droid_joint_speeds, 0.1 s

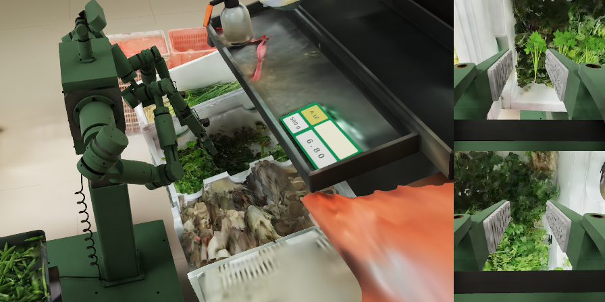R joints 142 -114 29 94 13 -125 -112, 408 -77 103, 46 2 -89, 6 -100 0, 42. L joints -118 -107 160 -122 -10 144 -80, 340 175 82, 25 5 -97, 3 -100 -4, 39. Camera 3 -1772 1399, 21 77 -60, 96 -26 0

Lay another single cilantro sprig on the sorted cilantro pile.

[-0.05, 0.20, 0.46, 0.74, 0.17, -0.69, -0.17, 0.40, 0.60, 0.15, 0.28, 0.17, 0.65, -0.38, 0.21, 0.65]
